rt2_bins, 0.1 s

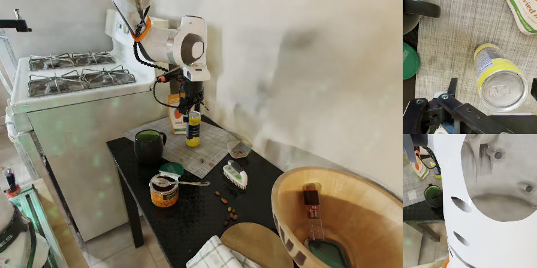R 611 130 136, -1 0 -100, 93 37 -1, 88. Camera 124 -424 537, 59 60 -54, 73 -68 5

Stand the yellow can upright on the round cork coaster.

0 128 128 126 128 128 128 1
